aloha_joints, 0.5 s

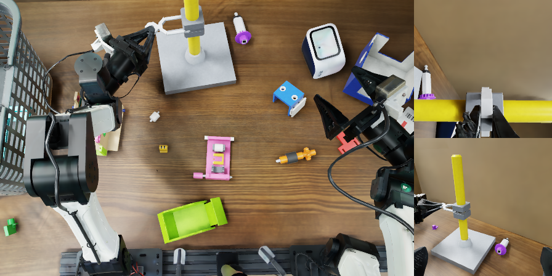R joints -18 54 30 23 -54 0, 318 -210 306, 81 58 -2, 58 -81 -1, 94. L joints 3 119 56 61 39 -90, 526 170 181, 81 -58 0, 0 -1 100, 8. Camera 44 41 903, 29 0 -96, -2 -100 0
[0.045, 2.084, 0.984, 1.071, 0.677, -1.564, 0.08, -0.317, 0.947, 0.525, 0.407, -0.945, 0.000, 0.91]

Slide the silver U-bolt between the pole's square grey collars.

[-0.019, 2.097, 1.003, 1.064, 0.612, -1.575, 0.00, -0.317, 0.947, 0.525, 0.407, -0.945, 0.000, 0.92]
